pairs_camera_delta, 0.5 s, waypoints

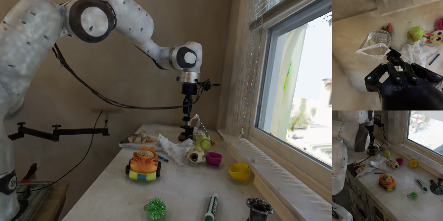R 98 39 898, -8 99 14, -28 11 -95, 33. Camera 266, 8 -99 -14

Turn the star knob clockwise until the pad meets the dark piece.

position x=+0 y=+5 z=+1 rotation rx=-1.8 ry=+24.2 rz=+3.5 grip=-32
